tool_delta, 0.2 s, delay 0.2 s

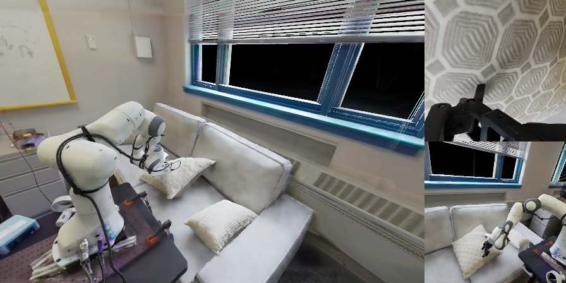R -395 850 1106, -16 91 39, -93 -1 -38, 85. Camera 998, 2 44 90, 100 -4 0

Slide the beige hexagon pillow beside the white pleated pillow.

R590480465501511502500
